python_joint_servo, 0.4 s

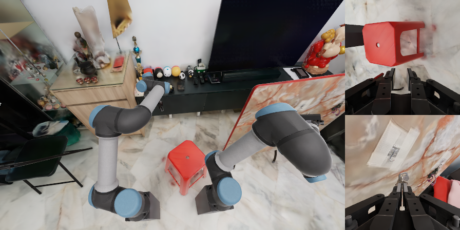R joints -265 -69 118 -206 -55 -50, 333 -854 471, 64 -70 -33, -46 -69 56, 2. L joints -199 -48 64 -86 -113 227, 652 70 324, -42 -28 -86, 76 41 -50, 21. Camera -91 23 1173, 62 -4 -79, -9 -100 -3
right.servo_j([-4.616, -1.207, 2.068, -3.588, -0.964, -0.879])
right.gripper.move(0.002)
left.servo_j([-3.466, -0.843, 1.123, -1.502, -1.975, 3.958])
left.gripper.move(0.021)

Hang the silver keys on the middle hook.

right.servo_j([-4.618, -1.131, 2.018, -3.702, -0.936, -0.807])
right.gripper.move(0.000)
left.servo_j([-3.462, -0.852, 1.118, -1.495, -1.974, 3.961])
